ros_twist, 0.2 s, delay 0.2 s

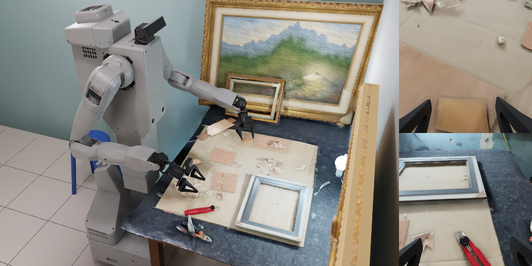R 454 -250 140, 94 -2 -35, -2 -100 -1, 89. L 539 347 32, 40 -65 -64, -86 -50 -3, 67. Camera 894 -1448 1301, -28 77 -56, 94 34 0

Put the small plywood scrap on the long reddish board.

right_twist: {linear: {x: 0.000, y: 0.000, z: 0.000}, angular: {x: 0.00, y: 0.00, z: 0.00}}
right_gripper: {position: 0.089}
left_twist: {linear: {x: -0.134, y: -0.177, z: 0.040}, angular: {x: 0.35, y: -0.04, z: -0.92}}
left_gripper: {position: 0.057}
